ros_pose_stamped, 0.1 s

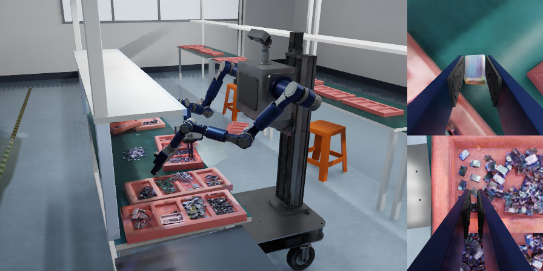R 356 -151 34, 5 41 -91, 99 -12 0, 7. L 594 -4 45, 43 -38 -82, -66 -75 0, 26. Camera 940 1678 857, -32 -88 -34, -94 34 0
right_pose: {position: {x: 0.3565, y: -0.1513, z: 0.0342}, orientation: {x: -0.730, y: -0.650, z: -0.159, w: 0.139}}
right_gripper: {position: 0.0068}
left_pose: {position: {x: 0.5944, y: -0.0038, z: 0.0452}, orientation: {x: 0.894, y: -0.334, z: 0.279, w: 0.106}}
left_gripper: {position: 0.0258}

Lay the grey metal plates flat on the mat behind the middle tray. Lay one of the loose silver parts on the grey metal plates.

right_pose: {position: {x: 0.3564, y: -0.1514, z: 0.0342}, orientation: {x: -0.729, y: -0.650, z: -0.159, w: 0.139}}
right_gripper: {position: 0.0000}
left_pose: {position: {x: 0.5947, y: -0.0039, z: 0.0419}, orientation: {x: 0.894, y: -0.334, z: 0.280, w: 0.107}}
left_gripper: {position: 0.0121}
